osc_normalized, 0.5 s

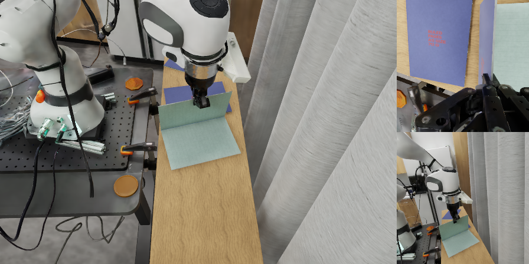R 353 -44 158, -6 25 -97, 22 -94 -26, 2. Camera 340 -615 748, 2 62 -79, 100 -3 0

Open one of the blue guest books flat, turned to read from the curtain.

[-0.111, -0.274, 0.047, -0.139, -0.081, 0.538, 1.00]
